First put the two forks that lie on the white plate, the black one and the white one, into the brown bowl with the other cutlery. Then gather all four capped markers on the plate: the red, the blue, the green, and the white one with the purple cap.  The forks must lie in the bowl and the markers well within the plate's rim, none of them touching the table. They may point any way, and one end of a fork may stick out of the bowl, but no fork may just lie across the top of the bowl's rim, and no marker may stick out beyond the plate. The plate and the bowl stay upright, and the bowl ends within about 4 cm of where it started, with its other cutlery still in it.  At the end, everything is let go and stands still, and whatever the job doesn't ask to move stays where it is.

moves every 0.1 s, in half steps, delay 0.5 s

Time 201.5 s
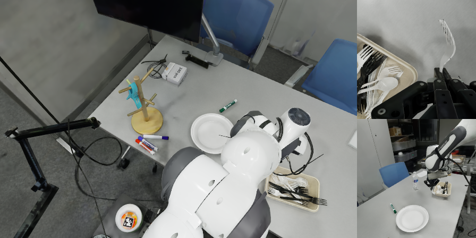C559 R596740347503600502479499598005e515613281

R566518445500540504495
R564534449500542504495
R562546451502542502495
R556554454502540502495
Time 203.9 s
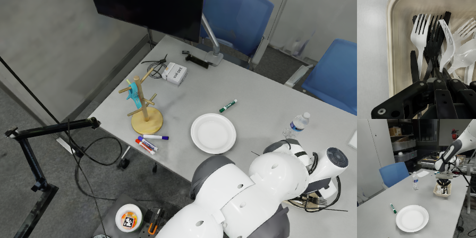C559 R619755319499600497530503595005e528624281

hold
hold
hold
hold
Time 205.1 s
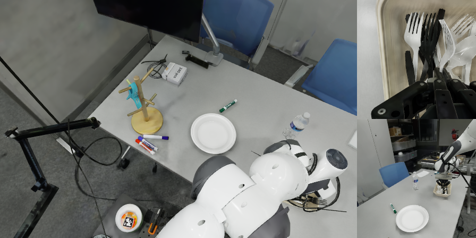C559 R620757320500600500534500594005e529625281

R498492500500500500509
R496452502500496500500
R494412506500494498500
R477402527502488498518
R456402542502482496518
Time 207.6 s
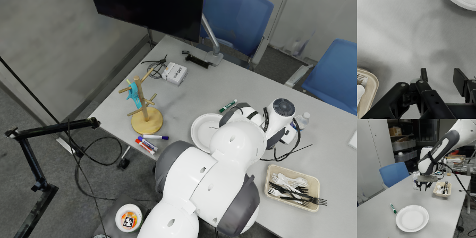C559 R589739371511598514489488599042e511617289

R461504582501474484500
R461504582499474484500
R461506582499474484500
R460506584499476484500
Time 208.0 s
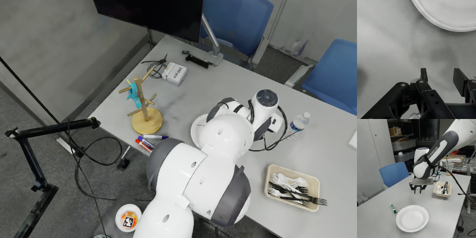C559 R580738383514598516477487597042e507618292

R462506585499476484500
R464510587499476484500
R466514589499476482500
R468518589499476482500
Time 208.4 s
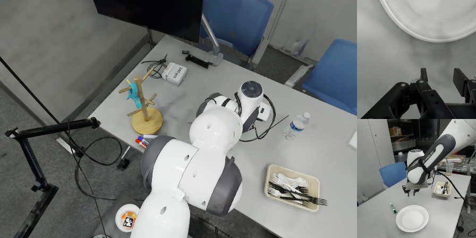C559 R572738395517597519466488593042e504621296

R476530585499478482500
R487536578499480484500
R497540566499482484500
R504536556499484486500
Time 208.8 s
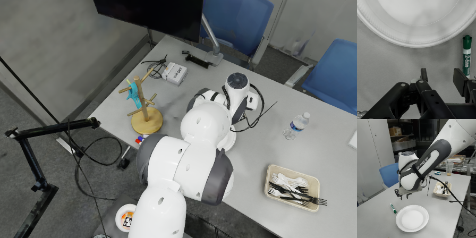C559 R565739408520596522455489589042e501625301

R504530548499484486500
R507520536498486488500
R507518528498488488500
R509516520498488488500
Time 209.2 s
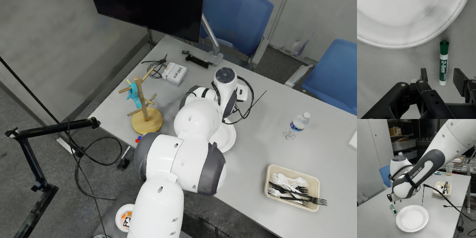C559 R559743418522595524447491584042e499632306

R511516516498490490500
R511518514498490490500
R511518514498490490500
R511518514498488490500
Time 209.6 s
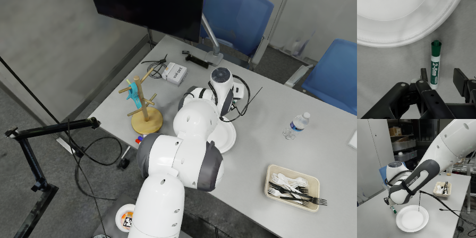C559 R559747423523594525443492582042e499639309

R511514512498490490500
R512510510498492490500
R512504506498492490500
R512500504498492492500
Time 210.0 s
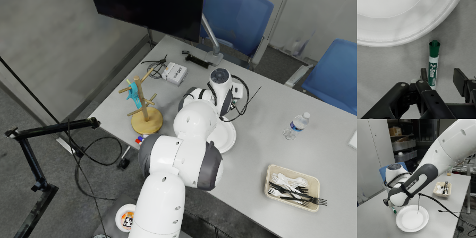C559 R559749425524594526442492581042e500642310

R510498504498494492500
R510498504498494492500
R508500502498494494500
R504502502498496496500
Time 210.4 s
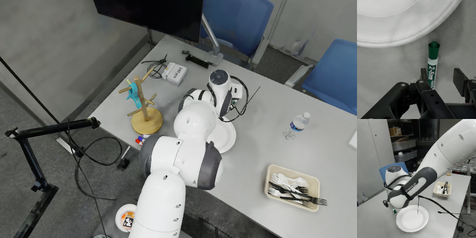C559 R560751426525593526441493580042e500644311

hold
hold
hold
hold
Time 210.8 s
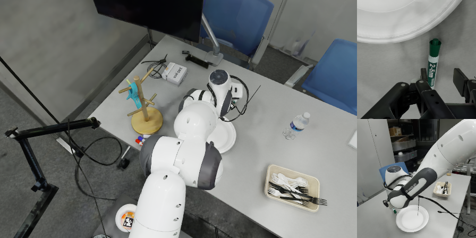C559 R561751426526593527439495579042e500644311

hold
hold
hold
hold
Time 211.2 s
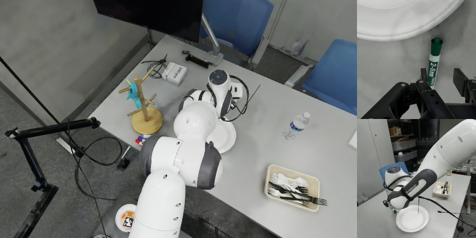C559 R561751427527593526438496578042e500645311

hold
R508520502
R516538509
R521552513500500498500
R523560517
R521554519
R519542519
R515528517
R513516515
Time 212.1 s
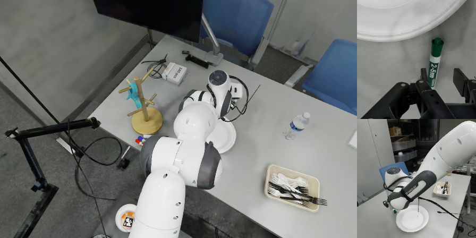C559 R562754427527593526438496578042e500648312

R510508510
R506502506
R504500504
hold
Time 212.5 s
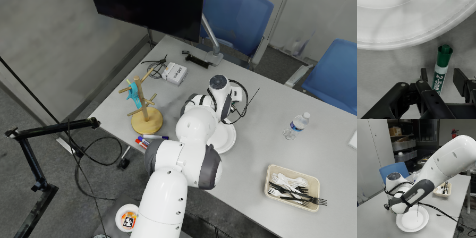C559 R564762428528592526437497578042e501655313

hold
hold
R498504498500502502460
R496504500500500502460
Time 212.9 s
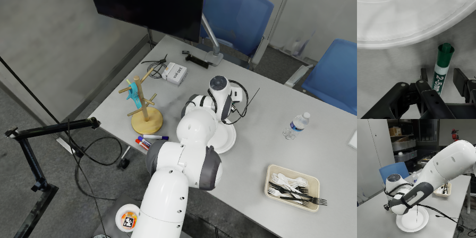C559 R565763430529592527437497578042e502658313

R494502500500500502461
R494500500502500502471
R496500500502500502482
R498500500500500502483
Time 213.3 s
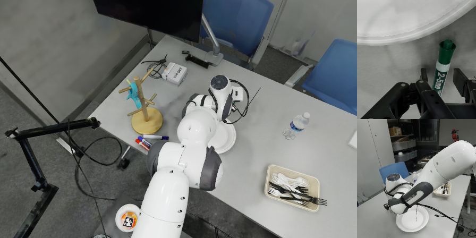C559 R566763430529592526438497578039e502659313

R498500500500500502483
R498500500500500500483
hold
hold
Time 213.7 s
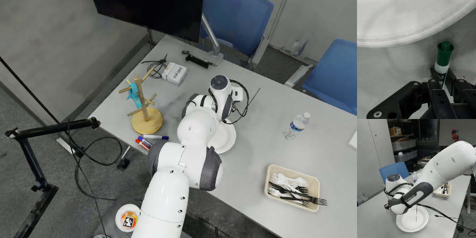C559 R565763430528592526438497578017e502659313

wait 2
R496492496
R494486494
R477444477498486500490
R460402456496472502490
R445392436494460502490
R435398415492452504490
R430424397492448502490
R427448387494446502490
